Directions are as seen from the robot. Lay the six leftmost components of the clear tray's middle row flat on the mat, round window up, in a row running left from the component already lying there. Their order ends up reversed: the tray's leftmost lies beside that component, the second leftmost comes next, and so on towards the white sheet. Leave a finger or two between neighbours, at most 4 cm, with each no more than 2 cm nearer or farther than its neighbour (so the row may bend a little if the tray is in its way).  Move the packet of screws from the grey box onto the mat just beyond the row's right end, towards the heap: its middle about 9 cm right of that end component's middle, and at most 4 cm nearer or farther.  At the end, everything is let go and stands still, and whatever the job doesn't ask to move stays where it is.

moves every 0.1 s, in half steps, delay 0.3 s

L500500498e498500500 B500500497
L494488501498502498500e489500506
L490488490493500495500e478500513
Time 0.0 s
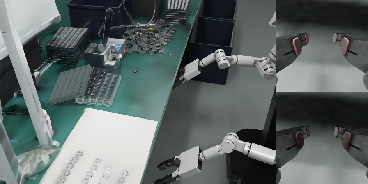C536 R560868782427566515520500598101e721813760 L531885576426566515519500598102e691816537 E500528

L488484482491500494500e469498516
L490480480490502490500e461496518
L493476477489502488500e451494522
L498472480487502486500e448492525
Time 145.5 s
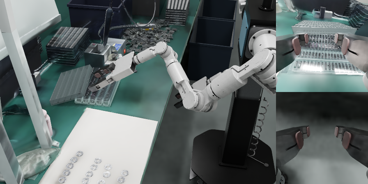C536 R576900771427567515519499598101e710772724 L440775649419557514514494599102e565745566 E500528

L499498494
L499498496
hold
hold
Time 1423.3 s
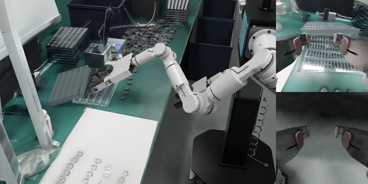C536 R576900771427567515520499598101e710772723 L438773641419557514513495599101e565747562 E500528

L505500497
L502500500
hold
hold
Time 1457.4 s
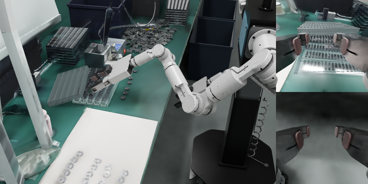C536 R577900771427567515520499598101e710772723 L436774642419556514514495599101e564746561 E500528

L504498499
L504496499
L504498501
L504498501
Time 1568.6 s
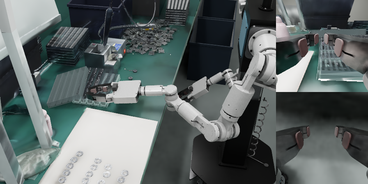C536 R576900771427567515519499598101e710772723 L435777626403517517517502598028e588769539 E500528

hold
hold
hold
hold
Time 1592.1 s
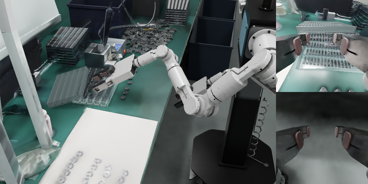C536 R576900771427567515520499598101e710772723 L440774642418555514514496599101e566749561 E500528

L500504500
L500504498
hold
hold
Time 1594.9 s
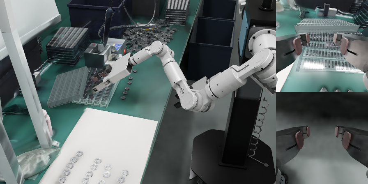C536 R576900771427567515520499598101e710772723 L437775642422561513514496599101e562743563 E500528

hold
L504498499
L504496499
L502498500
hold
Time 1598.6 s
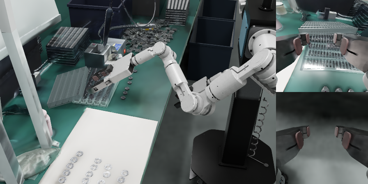C536 R576900771427567515520499598101e710772723 L438772640419558514513496599101e563745560 E500528

L504502497
hold
hold
hold
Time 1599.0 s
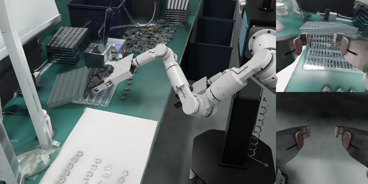C536 R576900771427567515520499598101e710772723 L439773639419556513513495599101e564747559 E500528

hold
L500498502
L501500504
L501500506
L499500506
L499500504
L501500504
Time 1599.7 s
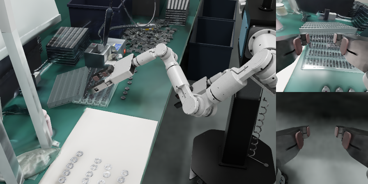C536 R576900771427567515520499598101e710772723 L439772640418556514514495599101e564747559 E500528

L501502504
L501502504
L501502504
L501502504
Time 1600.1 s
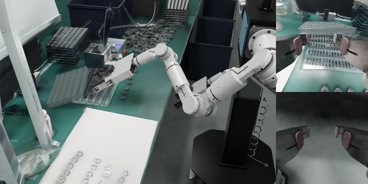C536 R576900771427567515520499598101e710772723 L439772640419556514514495599101e564747560 E500528

hold
hold
hold
hold
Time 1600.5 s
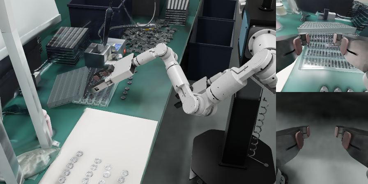C536 R576900771427567515520499598101e710772723 L439772641418556514514495599101e565747561 E500528

L502502502
L503504504
L502506502
L502506502
L502504502
L502504500
L500504500
L500506500
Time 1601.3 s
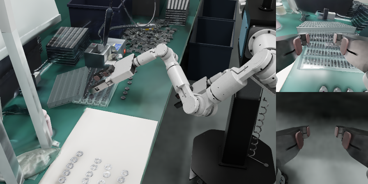C536 R576900771427567515520499598101e710772723 L440773642418556514514495599101e565747561 E500528

L500504500
L500504500
L500504500
L500506500e509510502
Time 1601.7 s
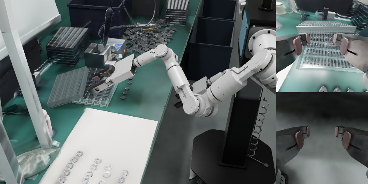C536 R576900771427567515520499598101e710772723 L440774642418556514514495599101e565748561 E500528

L500506498e509510502
L502506500
L500504500
hold
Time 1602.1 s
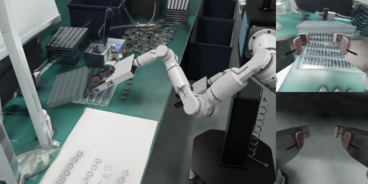C536 R576900771427567515520499598101e710772723 L440775642418555514514496599101e566749561 E500528

hold
hold
hold
L500504498500500498500
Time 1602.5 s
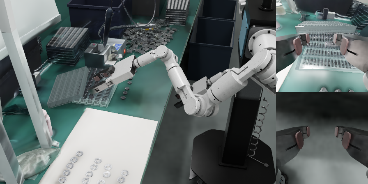C536 R576900771427567515520499598101e710772723 L439775642418555514514496599101e566749562 E500528

L497506496499500494500
L496502499499500494500
L496500501499500494500
L496500501498500492500
L496498499499500494500
L496500501501500494500
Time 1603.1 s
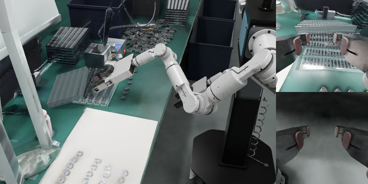C536 R576900771427567515519499598101e710772723 L439775642421559514515496599101e564746563 E500528

L496502501498500492500e480472500
L496500501e483478495
L493498497
L496502499
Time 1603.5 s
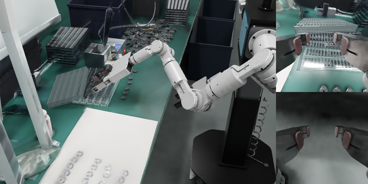C536 R576900771427567515519499598101e710772723 L438775642424563514515496599102e563743564 E500528

L498504500
hold
hold
L502498500
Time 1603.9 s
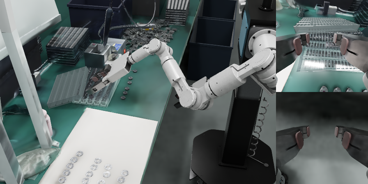C536 R576900771427567515519499598101e710772723 L437775642424563513514497599101e561740564 E500528

L504498499
hold
hold
L500502500
L496502501
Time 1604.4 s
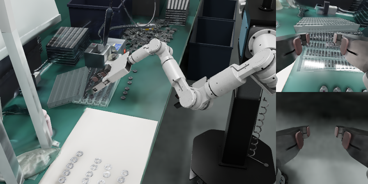C536 R576900771427567515519499598101e710772723 L438775642424564513514496599101e561740564 E500528

Le494494491
Le494496491
hold
L502498500
L504498499
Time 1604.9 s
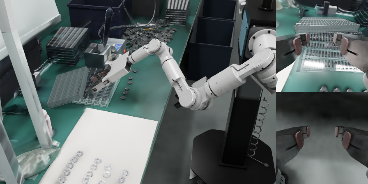C536 R576900771427567515519499598101e710772723 L437776642424564513514496599101e560740563 E500528

hold
hold
L500500500
L498502500
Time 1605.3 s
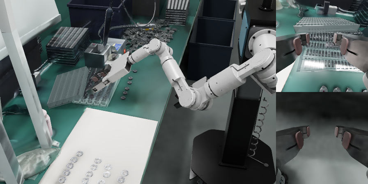C536 R576900771427567515519499598101e710772723 L437775642424564513514496599101e560740563 E500528

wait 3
L502498500
L504498497
hold
hold
L498500500
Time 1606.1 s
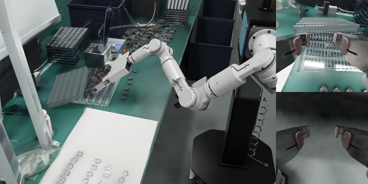C536 R576900771427567515519499598101e710772723 L438775642424564513514496599101e560740563 E500528

L496502501
hold
hold
hold
hold
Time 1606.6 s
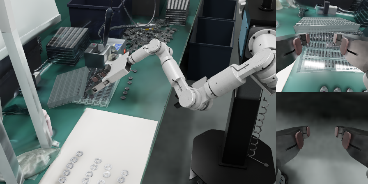C536 R576900771427567515519499598101e710772723 L437776642424564513514496599101e560740563 E500528

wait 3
L502498500
L502496500
L500492500
L500488500
L498488500
L498488500
L498486498
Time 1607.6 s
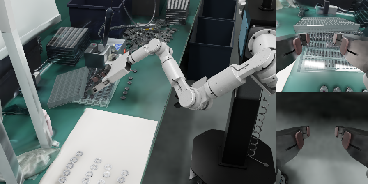C536 R576900771427567515520499598101e710772723 L438776642424564513514497599101e560739563 E500528

L496486501
L496484501
L496484501
L500490498501500504500
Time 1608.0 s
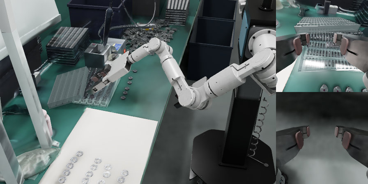C536 R576900771427567515520499598101e710772723 L437774642425564513514496599102e559738563 E500528

L504494497501500506500
L505498495501500506500
L503496495
L503498495501500504500
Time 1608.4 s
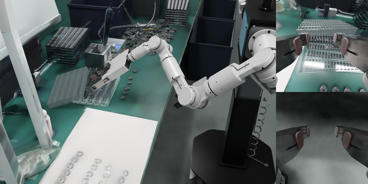C536 R576900771427567515520499598101e710772723 L437772641423563513513496599102e559739563 E500528

L503496495
L503500495499500504500
L501500496
L503502495501502504500
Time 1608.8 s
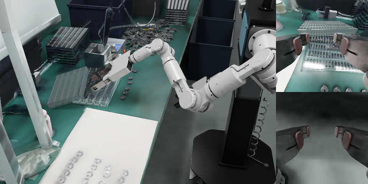C536 R576900771427567515520499598101e710772723 L438772640422561513513496599102e561741561 E500528

L503498495
L505502495501500504500
L503498495e515518503
L503500495499500504500e515518503
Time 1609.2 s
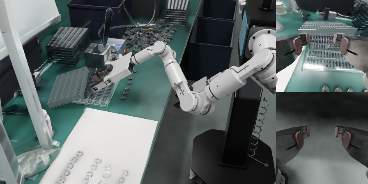C536 R576900771427567515520499598101e710772723 L438772639420558514514496599102e562744559 E500528

L504500497
hold
hold
hold
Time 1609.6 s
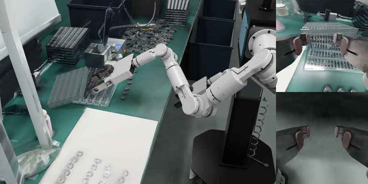C536 R576900771427567515520499598101e710772723 L439772638418556513513496599102e564747558 E500528

hold
L498500502
L497500505
L499500504
L499500504
L497500505
L497500505
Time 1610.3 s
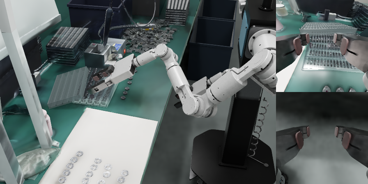C536 R576900771427567515520499598101e710772723 L439772639418556514514496599102e564747559 E500528

L499500506
L501502506
L501502504
L501504504
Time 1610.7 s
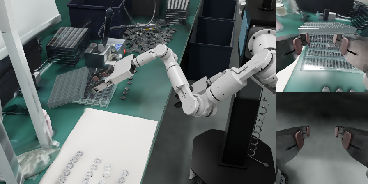C536 R576900771427567515520499598101e710772723 L439773640418556514514496599102e564747559 E500528

Le508506509
hold
hold
hold
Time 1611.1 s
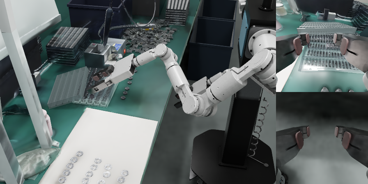C536 R576900771427567515520499598101e710772723 L439772641418555514514496599102e564747560 E500528

hold
L500502500
L502504498
L504504499
L504504499
L502506500
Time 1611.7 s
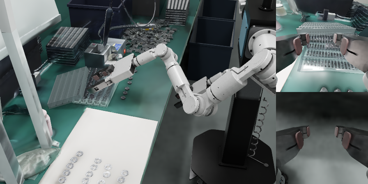C536 R576900771427567515520499598101e710772723 L439773641418556514514496599102e565748561 E500528

L500506500
L500506500
L500504500
L500504498
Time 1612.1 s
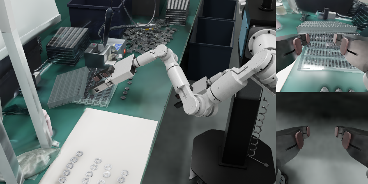C536 R576900771427567515520499598101e710772723 L439774641418556514514496599102e566748561 E500528

L500504500
L500506502
hold
L500504500
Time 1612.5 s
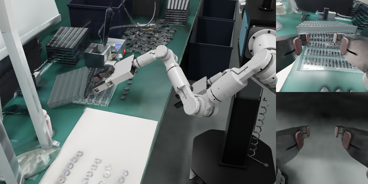C536 R576900771427567515520499598101e710772723 L439775641418556514514496599102e566749560 E500528

L500504500
hold
hold
hold
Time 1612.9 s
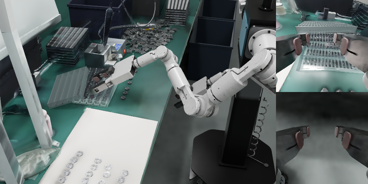C536 R576900771427567515520499598101e710772723 L439775641418555514514496599102e566749560 E500528

hold
L502500500
L504500497
L504500497
L504500499
L504500499
L504500499
L506498499
L506498501
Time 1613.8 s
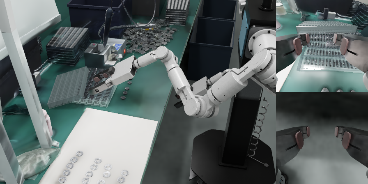C536 R576900771427567515520499598101e710772723 L439775641418555514514496599102e566749560 E500528

L504500501
hold
L502500500
hold
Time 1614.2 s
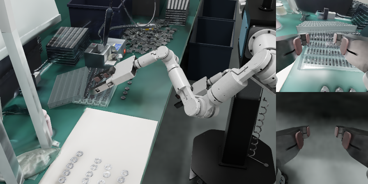C536 R576900771427567515520499598101e710772723 L440775641418555514514496599101e567750560 E500528

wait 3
L502496500
L502492500
L500488500
L498486500
L498486500
L498486498
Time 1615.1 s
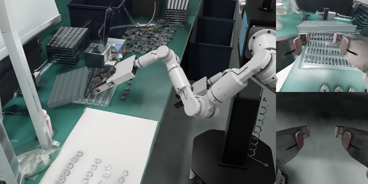C536 R577900771427567515520499598101e710772723 L441774640418555514514496599101e566749560 E500528

L495488495
L495490493
L496494493
L497498495
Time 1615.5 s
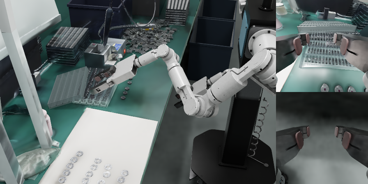C536 R577900771427567515520499598101e710772723 L441773640418556514514496599101e566749560 E500528

L497500495
hold
hold
hold
